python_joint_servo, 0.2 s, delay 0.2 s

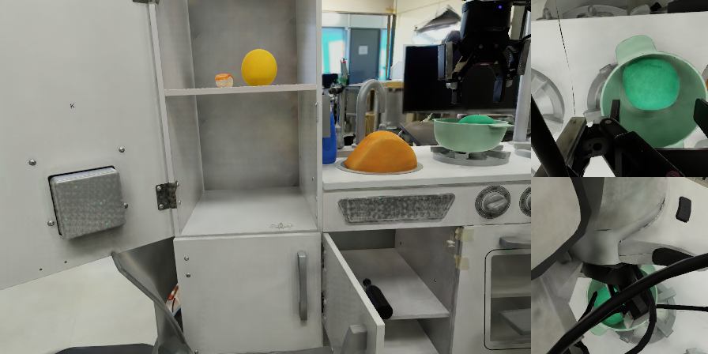R joints -8 35 -6 -80 3 114 6, 700 -153 383, -1 0 -100, 34 94 0, 70. Camera 214 406 422, 92 -30 -25, -32 -95 -5
arm.servo_j([-0.134, 0.614, -0.107, -1.392, 0.056, 1.986, 0.099])
arm.gripper.move(0.070)

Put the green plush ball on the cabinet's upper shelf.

arm.servo_j([-0.132, 0.659, -0.105, -1.444, 0.062, 2.082, 0.097])
